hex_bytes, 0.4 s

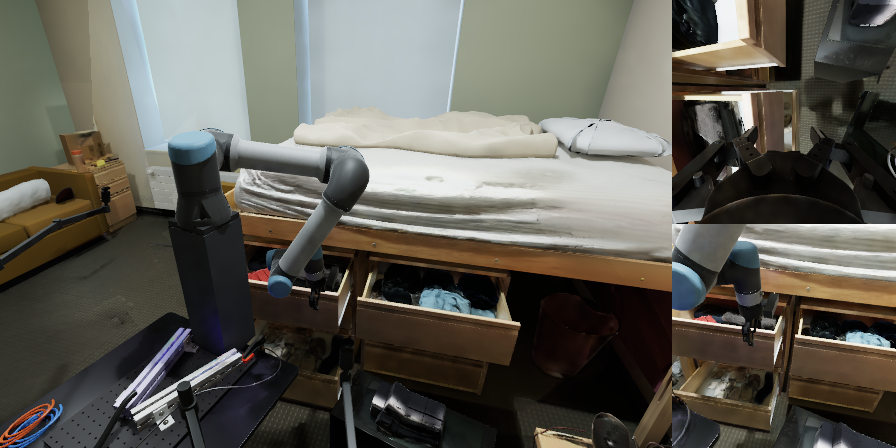R -66 854 1125, 7 96 27, -25 28 -93, 82. Camera 413, 0 42 91, 100 0 0

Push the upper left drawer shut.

85190AB86A0B7F87EA08F
